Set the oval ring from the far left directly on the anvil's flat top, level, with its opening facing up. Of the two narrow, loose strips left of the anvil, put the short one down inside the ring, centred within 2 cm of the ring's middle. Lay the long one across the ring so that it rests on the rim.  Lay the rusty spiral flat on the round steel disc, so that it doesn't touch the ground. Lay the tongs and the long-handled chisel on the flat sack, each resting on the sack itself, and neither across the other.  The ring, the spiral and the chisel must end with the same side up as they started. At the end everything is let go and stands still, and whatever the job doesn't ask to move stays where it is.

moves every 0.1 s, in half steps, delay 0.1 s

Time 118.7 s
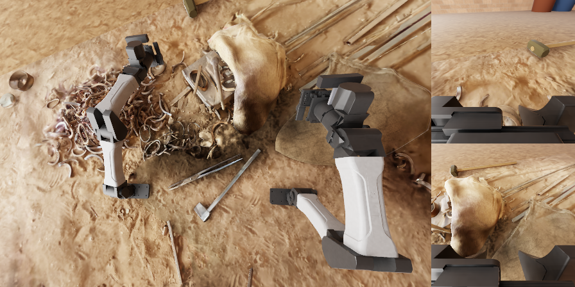C579 R565649305501569573600499499074 L401693400496549587600501504074

L497496501
L498496499
L498496499
L497496501
L497496501
L498496499
L500496500
L500496500
L500496500
L500496500
L502496501
L502496501
L502504501499500502500
L501514503
L500522504498500506500
L500530506499498508500
L500534506499498508500
L500532506499500508500
L503520508
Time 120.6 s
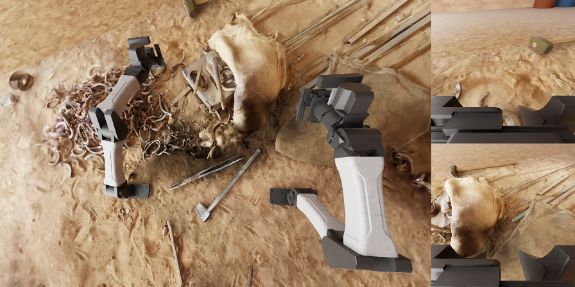C579 R565649305501569573600499499074 L400697399494551586600503505074

L505512509
L507512509
L505518509
L506524507
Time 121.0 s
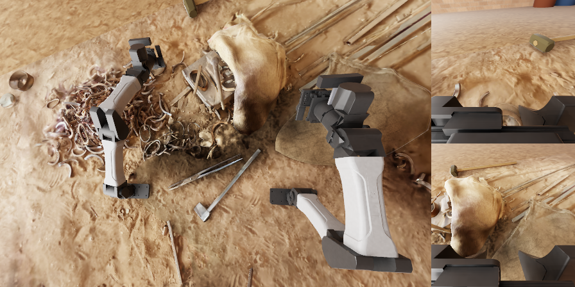C579 R565649305501569573600499499074 L400698399494550586600504505074

L505528504
L505524504
L506520502
L504520502
